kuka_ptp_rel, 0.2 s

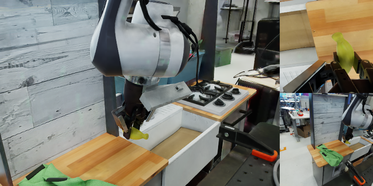R joints -9 53 2 -111 27 176 -29, 606 -111 84, 20 1 -98, 8 100 2, 25. Camera 177 315 445, 63 -68 -38, -73 -68 0

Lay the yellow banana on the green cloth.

PTP_REL {A1 0.98, A2 -0.51, A3 0.83, A4 -0.97, A5 -0.53, A6 0.87, A7 -0.29}
GRIP(0.0)
